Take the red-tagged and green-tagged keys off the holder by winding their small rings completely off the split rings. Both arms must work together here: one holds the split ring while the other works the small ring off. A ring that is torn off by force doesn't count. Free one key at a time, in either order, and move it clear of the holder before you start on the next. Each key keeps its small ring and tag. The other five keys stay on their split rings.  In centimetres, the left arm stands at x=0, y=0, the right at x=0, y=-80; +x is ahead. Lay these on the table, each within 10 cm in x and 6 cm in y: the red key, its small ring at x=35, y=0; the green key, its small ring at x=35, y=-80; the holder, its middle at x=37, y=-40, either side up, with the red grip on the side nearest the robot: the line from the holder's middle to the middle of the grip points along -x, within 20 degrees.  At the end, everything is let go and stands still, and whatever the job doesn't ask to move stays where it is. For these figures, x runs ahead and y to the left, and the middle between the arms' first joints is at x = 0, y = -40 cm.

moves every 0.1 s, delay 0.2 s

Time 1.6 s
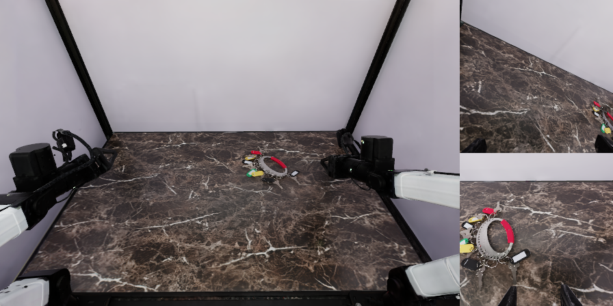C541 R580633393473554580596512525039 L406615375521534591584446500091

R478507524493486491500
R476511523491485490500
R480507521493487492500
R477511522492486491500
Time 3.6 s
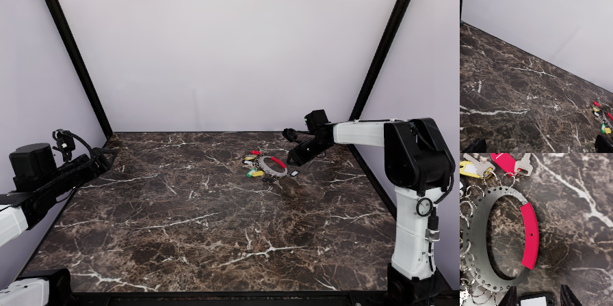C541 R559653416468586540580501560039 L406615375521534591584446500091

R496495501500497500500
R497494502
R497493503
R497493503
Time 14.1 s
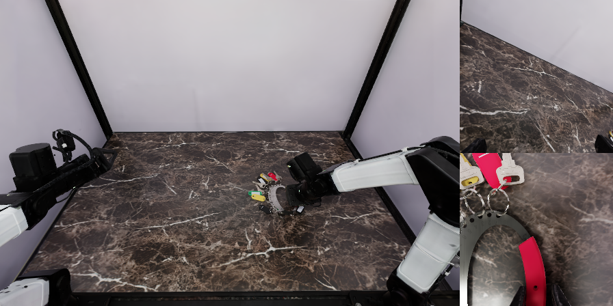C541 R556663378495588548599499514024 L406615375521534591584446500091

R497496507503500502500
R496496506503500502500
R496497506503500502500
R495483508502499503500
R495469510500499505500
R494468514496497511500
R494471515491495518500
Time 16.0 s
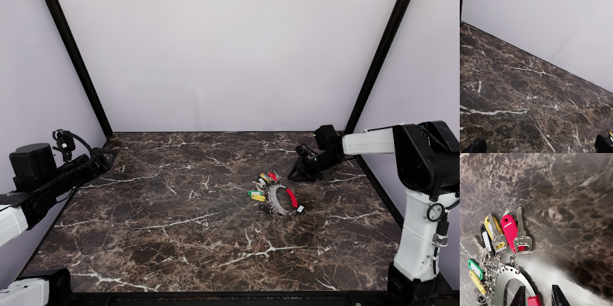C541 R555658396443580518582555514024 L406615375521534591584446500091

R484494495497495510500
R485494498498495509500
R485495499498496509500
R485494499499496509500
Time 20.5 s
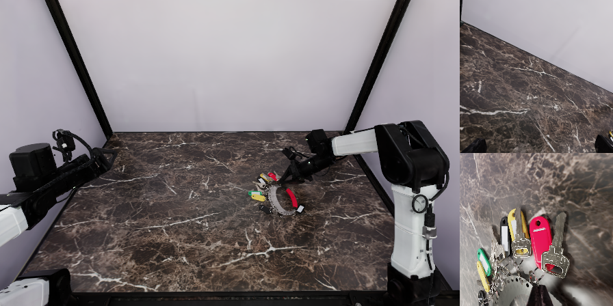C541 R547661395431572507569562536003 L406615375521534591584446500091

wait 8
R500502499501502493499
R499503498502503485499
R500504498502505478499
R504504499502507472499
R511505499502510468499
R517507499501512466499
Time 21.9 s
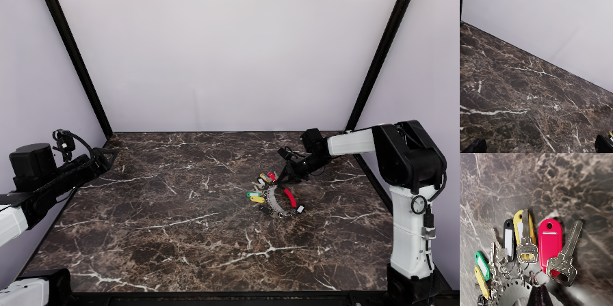C541 R542661395438578507574555539003 L406615375521534591584446500091

R520508498501513465499
R521509498501514465499
R523510497501514464499
R524510497501514464499
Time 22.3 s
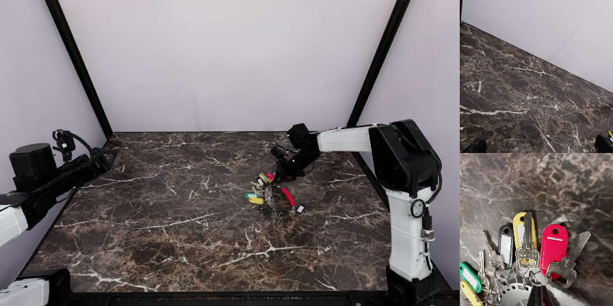C541 R540661395455589512585537538003 L406615375521534591584446500091

R525510497500514464499
R525511498500514464499
R526510497501514464499
R526509497502513464499
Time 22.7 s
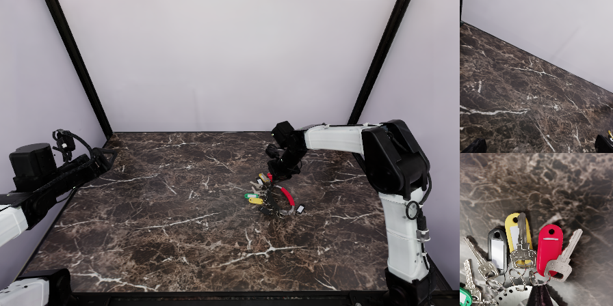C541 R540660395480597517593513534003 L406615375521534591584446500091

R526506496502511463499
R526502497503510463499
R526497499504506466499
R525491500505502471499
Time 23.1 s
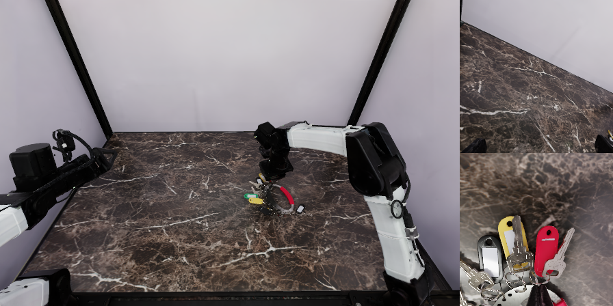C541 R539659395506598520595488528003 L406615375521534591584446500091

R523486502505498478499
R519480504505495484499
R515475509507493490499
R510471512508490493499
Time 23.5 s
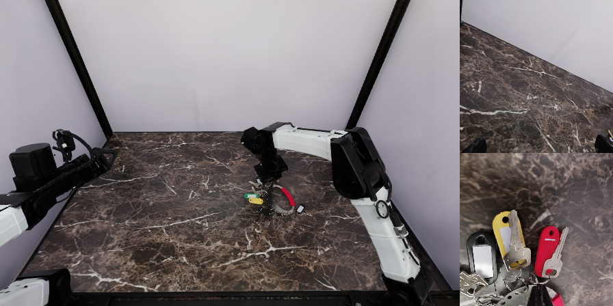C541 R539659394525594522590469530003 L406615375521534591584446500091

R510473512508492494499
R509473512509495495499
R509474511510498496499
R509474511510500497499
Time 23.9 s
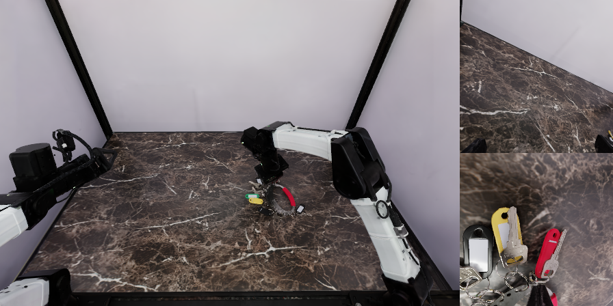C541 R540658394527594523586466538003 L406615375521534591584446500091

R508474511510501497499
R509475511510501497499
R508477510509501497499
R507484508507501498499
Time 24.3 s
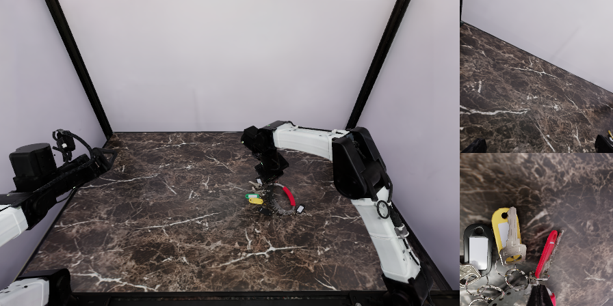C541 R540657395527593524585465539003 L406615375521534591584446500091

R506494505504501498499
R504503502
R503507500
R502507500
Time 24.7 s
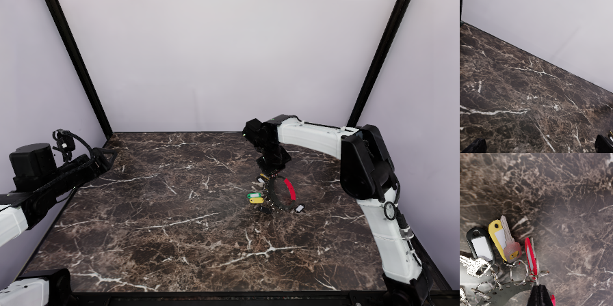C541 R541650397527591532585462536003 L406615375521534591584446500091

R501506499
R501506499
R501506499
R501505499
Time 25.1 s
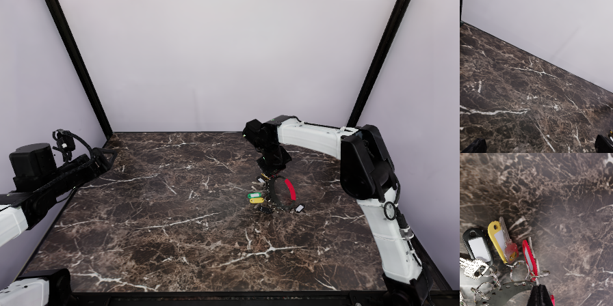C541 R542650397528590532585461536003 L406615375521534591584446500091

R501505499
R501505500
R501505500
R500504499
R499504499
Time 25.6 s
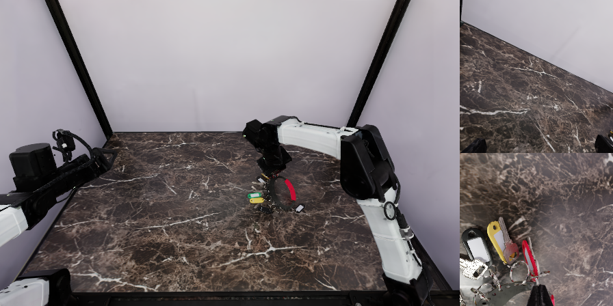C541 R542650397528590532585461535003 L406615375521534591584446500091

R499504499
R499504499
R499502499
hold
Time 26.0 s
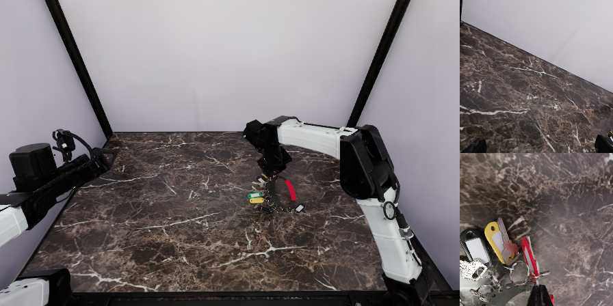C541 R542651398529590531585461535003 L406615375521534591584446500091

hold
hold
hold
hold
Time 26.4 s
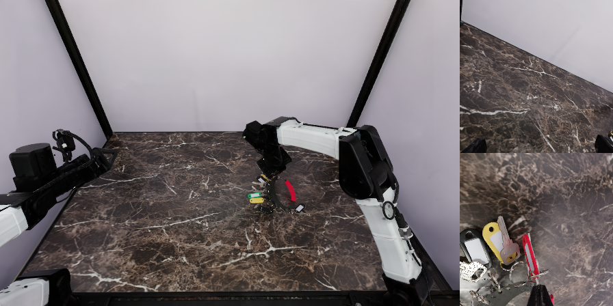C541 R542652397529591531585461536003 L406615375521534591584446500091

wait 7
R491494504503493502499 L500500500500500500460
R482490509506486503499 L500500500500500500460
R474487512509480505499 L512501496503507501460
R468481514511476507499 L523502491506515502471
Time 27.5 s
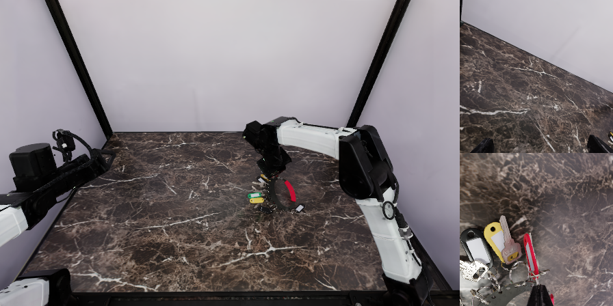C541 R542652398528591532584461538003 L406615375521534591584446500052

R464474516514475510499 L533503488508522503477
R459467517515474512499 L540500485511527504490
R458468516516473513499 L543496486513530504500
R458470515515473513499 L544495486515531504500
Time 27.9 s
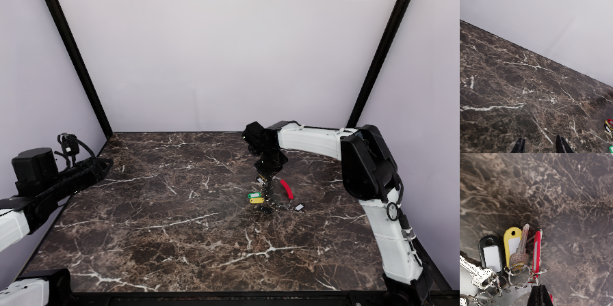C541 R537653400519590539577462551003 L410618373529533590584447492024

R458473511515473513499 L544495485515531504500
R456472508515473514499 L544497485515531504500
R455472504515473515499 L544498485515531504500
R454470501515473517499 L543500485515531504500
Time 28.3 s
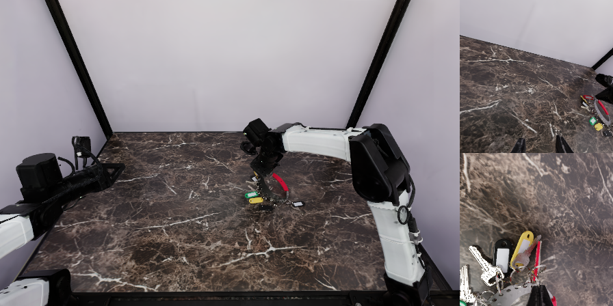C541 R529651402501588547568465564003 L421618370550526582580451466024

R455469498514473518499 L544501485515532504500
R455469494514473520499 L544502484515531503500
R456469489513473521499 L545501484516531503500
R456469484512473522499 L546503484516531503500
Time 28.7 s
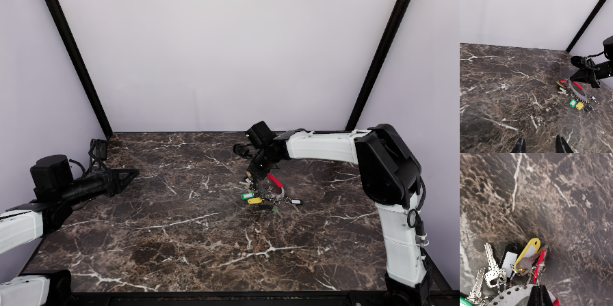C541 R521651400482585550556467576003 L432621368570522568570457443024

R457468479512474523499 L548506485516530503500
R458467475511475524499 L549506486517529503500
R464467480510480520499 L537499490516522501500
R467467480510482520499 L536495494516520500500
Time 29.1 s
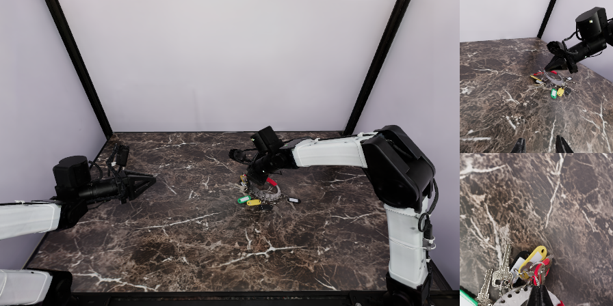C541 R514651393458579545542473587003 L447627364587520546550464421024

R469467479509483520499 L537495498516518499500
R472470474509483520499 L543500498515519500500
R472469470508482520499 L545507498513517500500
R472468469508482521499 L544509499512514499500
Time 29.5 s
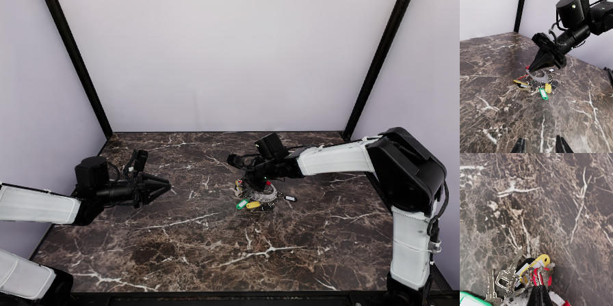C541 R510651386444573539534477591002 L458630363593518531535471411024

R472468468508482521499 L544509502511512499500
R476468476508486518499 L532503504510508498500
R477469475507486518499 L531503508509504498500
R478468473507485519499 L532505510509501498500
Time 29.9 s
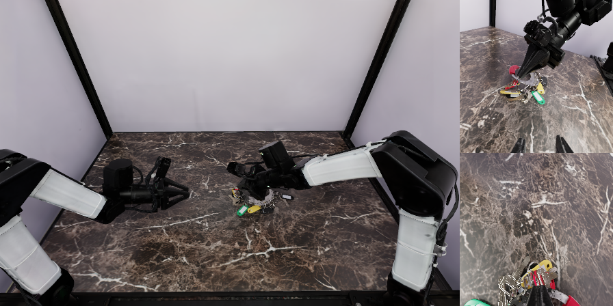C541 R507650378433567533526480594003 L470636362596518519524474406024

R479469469507485519499 L537511510507501498500
R480470473507487517499 L531510509505500499500
R482469482507490515499 L525506510505498498500
R484469491507493513499 L521501511505498497500
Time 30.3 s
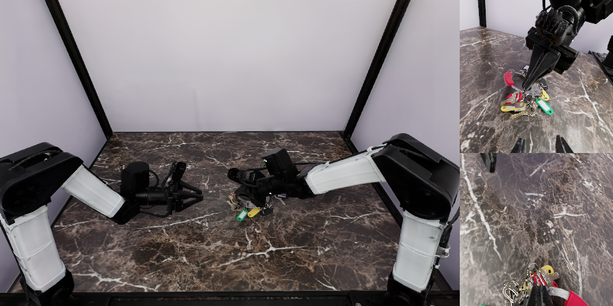C541 R504650371425560526519482596002 L479642363597518516520478404024

R488470496506495511499 L521501510504498497500
R490473496505495510499 L519503508502498498500
R491474496505496509499 L516502507502498498500
R491475495505496509499 L514499507502499498500
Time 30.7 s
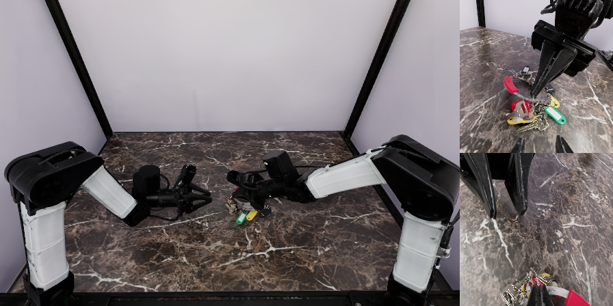C541 R502649368421556524516481597002 L485645365597517517520481404024

R491477496505497508499 L513499507
R493482498504498506499 L512499505
R495490499502498503499 L513500504
R498498500 L513501503
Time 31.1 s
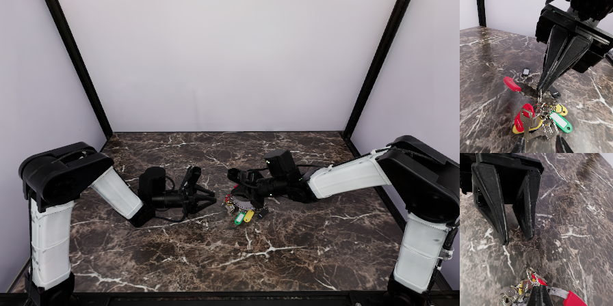C541 R501644368417551524515479597002 L488647366597517518521482404024

R501502501 L510499504
R501502502 L507497504
R501502502 L505495503
R501502501 L505495503
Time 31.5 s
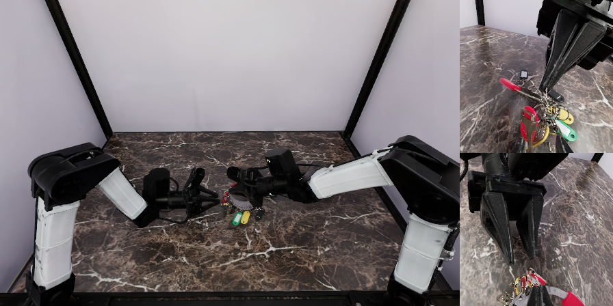C541 R500642367416549523513478597002 L490649366597518518521482404024

R500502501 L504495503
R500502501 L504496502
R500502501 L502498501
R500502501
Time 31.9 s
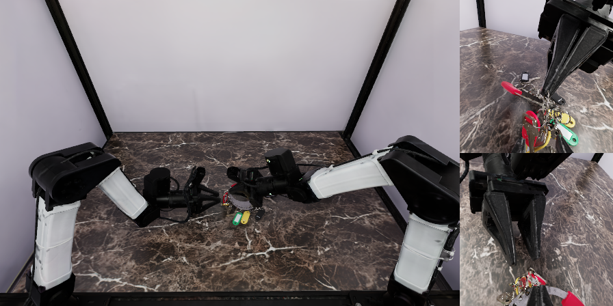C541 R500642367416549523513478597002 L491647367597516518521482404024

R500502501
R500502501
R500502501
hold
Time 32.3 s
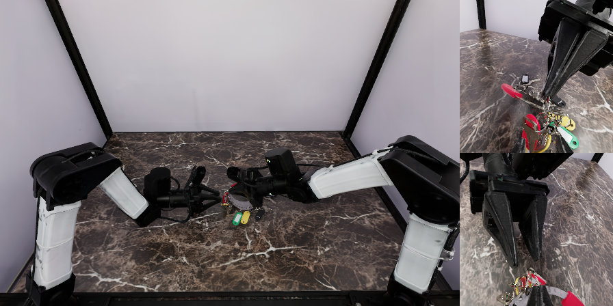C541 R500642367416549523513478597002 L492647367597516518521482404024

hold
hold
hold
hold
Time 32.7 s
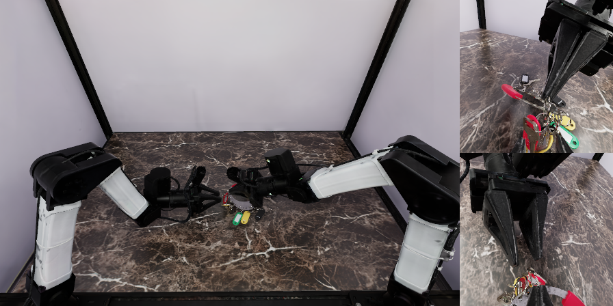C541 R500642367416549522513479597002 L492647367597516518521482404024

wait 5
R501497505 L501496504
R501494509 L501492508
R502490512 L502489512
R503489514 L500489513
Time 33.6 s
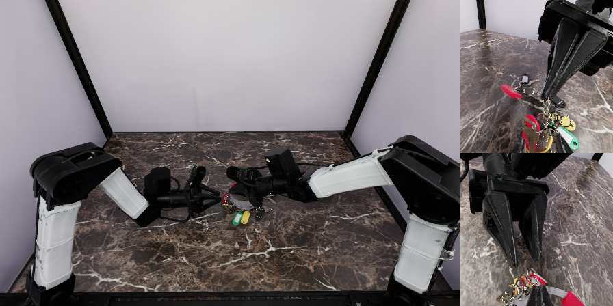C541 R500642367416549523513478597002 L492647367597515518521483404024

R505494510 L499492508
R505499505 L497494504
R503502499 L496495502
R502503498 L496494501
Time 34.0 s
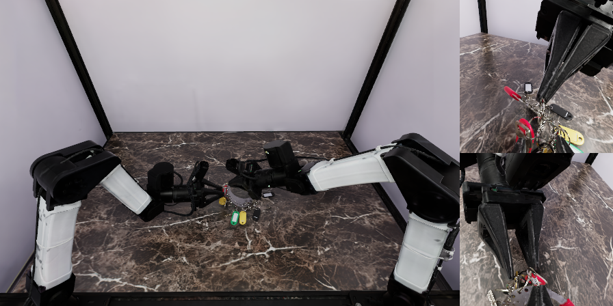C541 R499638372416549525515477596002 L494645370597515519521482404024

R502502498 L496493501
R502502499 L496492501
R502501500 L498491500
L500494499
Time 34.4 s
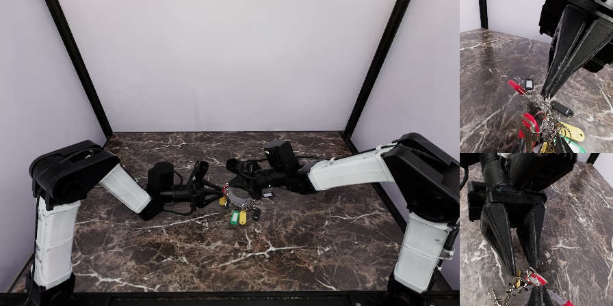C541 R500638371416549523514478597002 L493645371597517519522481404024

L501498498
L501501499
L500502499
hold
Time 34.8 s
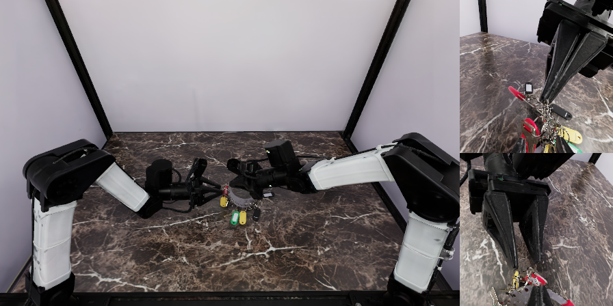C541 R500638371416549522513478597002 L493643371597516518521482404024

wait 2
R500501499492501499499 L499502497
R499503497484501497499 L498503494
R499504495477501496499 L496504491
R499505492472501495499 L494505488
R501508488469501495499 L493505487
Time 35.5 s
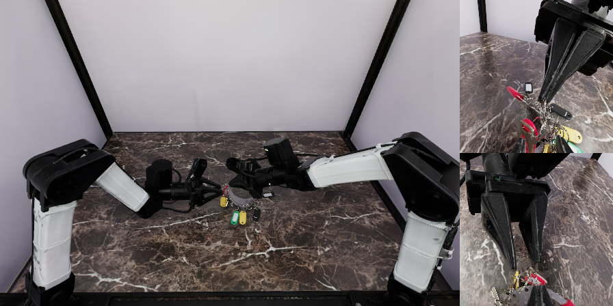C541 R499638372417552520513483598002 L492643371597516518520482404024

R502510486467500494499 L494502487
R503511484470500495499 L496499489
R503511482474500495499 L497499489
R504511479484500497499 L499499488
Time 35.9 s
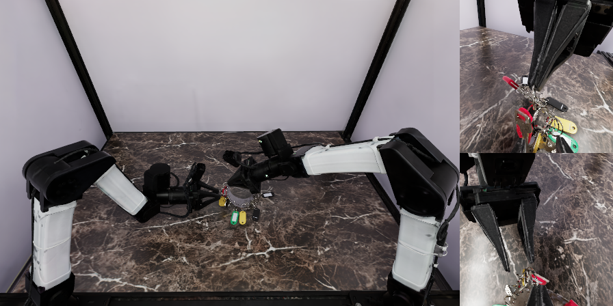C541 R498638372419558508513505599002 L491646368597517517521480404024

R503509479494500499499 L500500487
R502507479506500501499 L500501487
R502507477514500503499 L499500488
R501499480521501505499 L499500490501497499500
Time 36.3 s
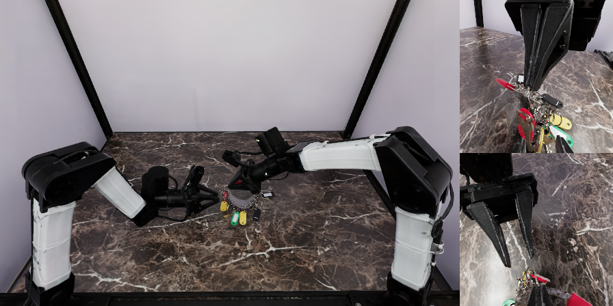C541 R499641369421561501514517598002 L490646365597517516519481404024

R497488487526501507499 L499500491501497499500
R495483495526501508499 L499499493501497499500
R495483498526501508499 L499499493501497499500
R496485497525501508499 L498500493500497499500
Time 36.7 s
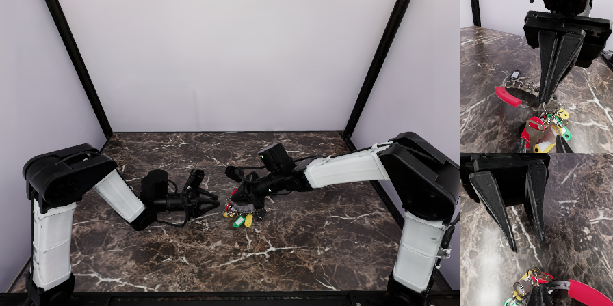C541 R501646362421561507513506599002 L490647362597517516519481404024

R497486494525501507499 L499500492
R498485496520501506499 L499499494
R498483499515501506499 L499499496
R498482502511501505499 L499498498
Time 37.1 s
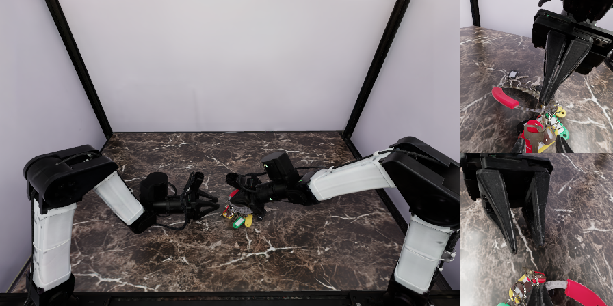C541 R501647361418555516512489599002 L490648361597517516519482404024

R499484500508501504499 L498499498
R500487497506501503499 L498499498
R500488497505501503499 L498499498
R500489498505501503499 L499499498
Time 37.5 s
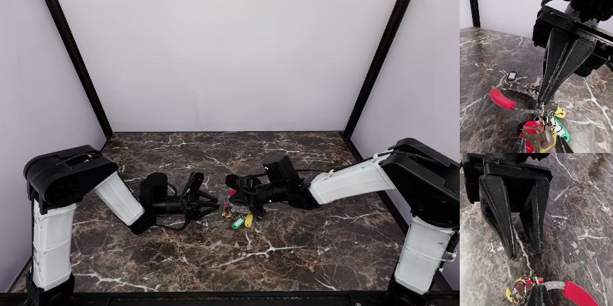C541 R500645361417552520513483598002 L490647360597516517520483404024

R499492499503501502499
R499497499
hold
R501502499
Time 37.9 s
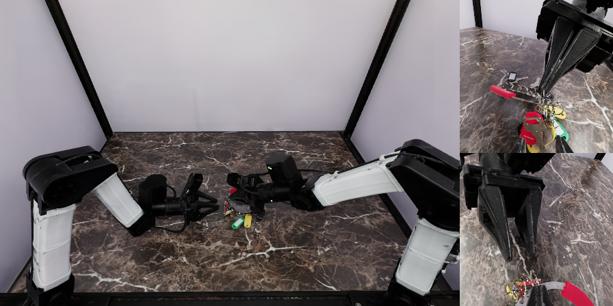C541 R500642361416549523514478597002 L490647360597516518521482404024

R501502499
R501502499
hold
hold
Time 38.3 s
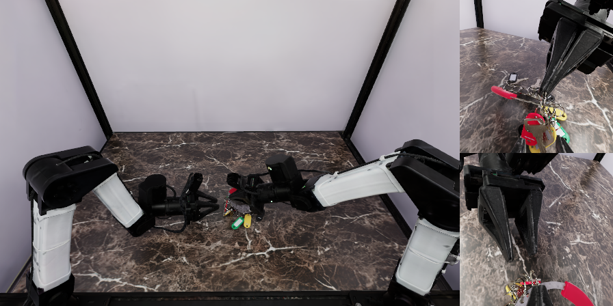C541 R500642361416549524514478596002 L490647360597516519522482404024

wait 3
L502501502
L504501504
L506500506
L508500508
L510501510
L510503510
L508506507
L506510505498500502500
L504512503497500502500
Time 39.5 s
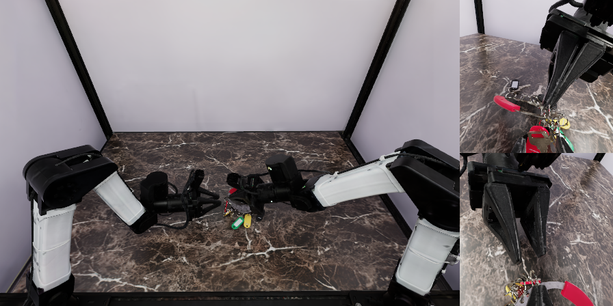C541 R500642361416549524514478596002 L492644362597513519521484404024

L504512503497500502500
L504512503497500502500
L504512503497500502500
L503511503497500502500
L501508502498500502500
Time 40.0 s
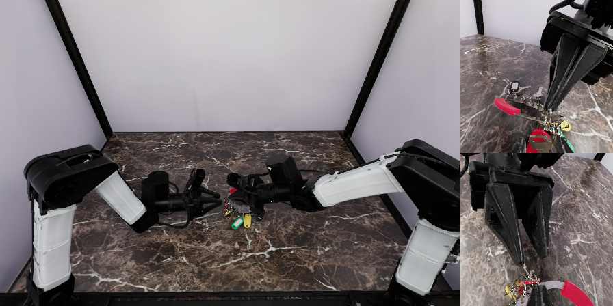C541 R500642361416549524514478597002 L493645362597513519521484404024

L500504501
hold
hold
hold
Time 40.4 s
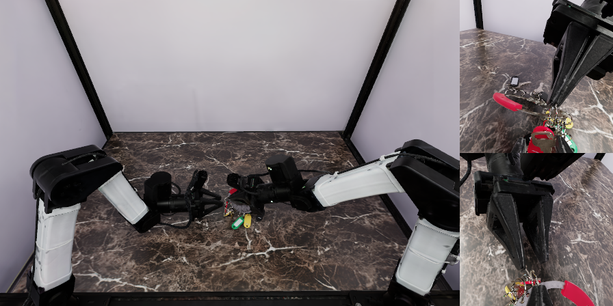C541 R500642361416549523514478597002 L493647363597515518521482404024

hold
L502499502
L504499502
L505499502
L506501500
L506502499
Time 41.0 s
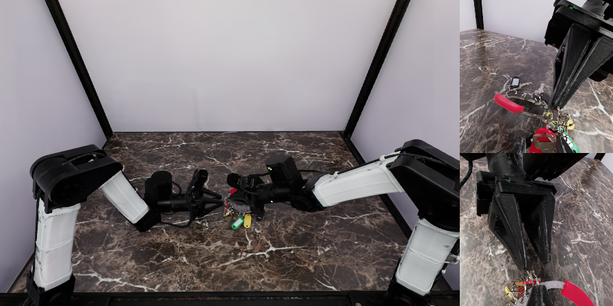C541 R500642361416549523514478597002 L494647363597515519521482404024

L506503499
L505502499
L505501499
R499498501 L504500499
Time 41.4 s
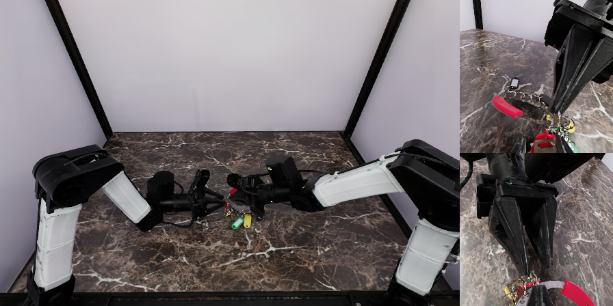C541 R500643361417550523514479597002 L495647363597516518521482404024

R498498500 L503499500
R498498500 L503498500
R498498501 L502499500
R499498501
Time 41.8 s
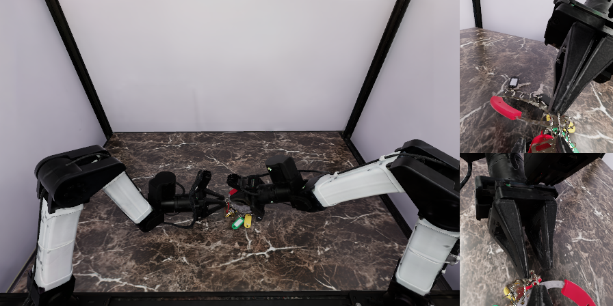C541 R500643361417550523514479597002 L496648363597516518521482404024

R499498501
R499498501
R499498501
R499498501
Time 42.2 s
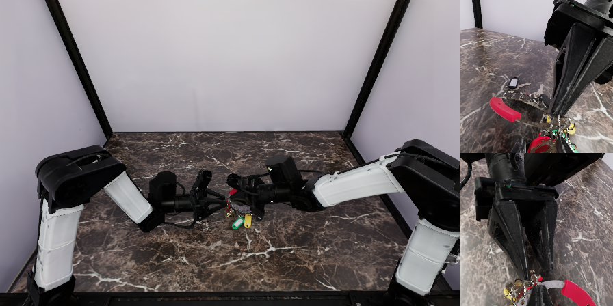C541 R500643361417550523514479597002 L496648363597516519521482404024

R498498500
R498498500
R499498500
R499498500
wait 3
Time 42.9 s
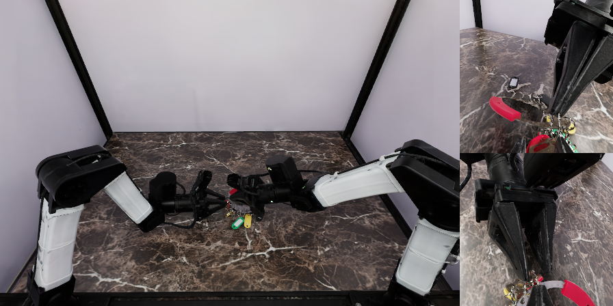C541 R500643361417550524515479597002 L496648363597516519521482404024

hold
hold
hold
hold
hold
